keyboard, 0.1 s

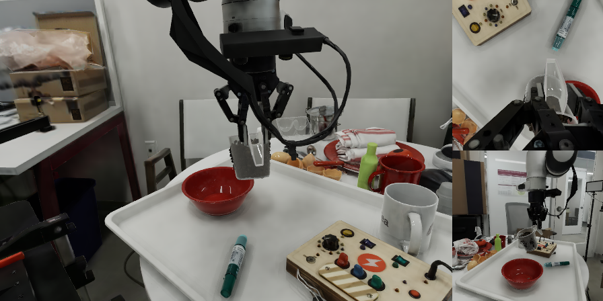R 38 196 512, 0 100 -6, -99 -1 -12, 27. Camera 403, -3 39 92, 100 6 0

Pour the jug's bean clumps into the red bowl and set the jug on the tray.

> a4 f1 w1 k3 q2 l1 x27
